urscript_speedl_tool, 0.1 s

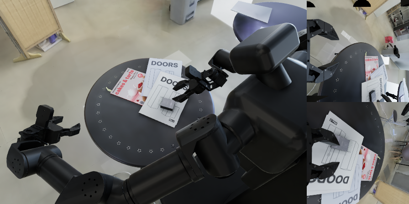R 113 921 688, -65 75 13, 10 -9 99, 58. L -367 842 474, 16 71 69, 93 13 -35, 76. Camera 981, 0 82 57, 100 0 0

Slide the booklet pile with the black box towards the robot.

speedl(in_tool([0.027, -0.160, -0.003, -0.02, -0.06, -0.42]), a=5) # right
rq_move(124) # right
speedl(in_tool([0.000, 0.000, 0.000, 0.00, 0.00, 0.00]), a=5) # left
rq_move(76) # left
